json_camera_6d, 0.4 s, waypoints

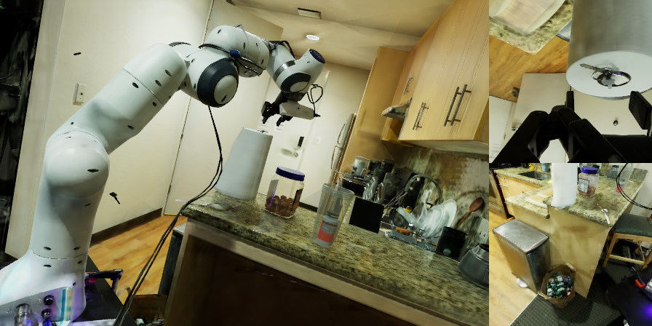R 109 -166 1296, -39 53 76, -91 -12 -39, 61. Camera 341, 26 -95 -15
{"arm": {"position": [0.109, -0.166, 1.296], "rotation": [0.113, 0.841, -0.529, -0.915, -0.119, -0.386], "gripper": 0.061}}

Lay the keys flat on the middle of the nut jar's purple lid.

{"arm": {"position": [0.097, -0.179, 1.301], "rotation": [0.148, 0.866, -0.478, -0.889, -0.095, -0.448], "gripper": 0.061}}
